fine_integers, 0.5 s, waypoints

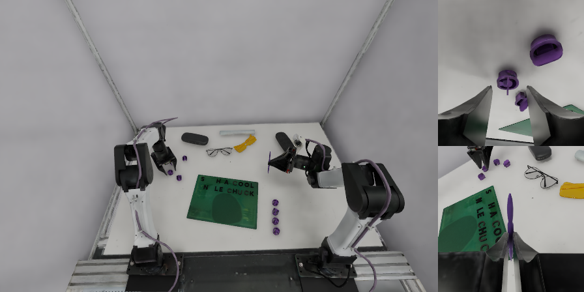R 371 -156 139, 38 92 -6, 87 -37 -32, 6. L 405 326 27, 1 -1 -100, 56 -83 1, 45. Camera -115 52 825, 64 3 -76, 1 -100 -3
37140,-15606,13854,-16191,-7409,-12269,636,40548,32593,2718,29965,9114,38,4493

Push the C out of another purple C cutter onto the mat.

37132,-15606,13843,-16200,-7399,-12262,0,40573,32698,2954,29963,9117,152,4548
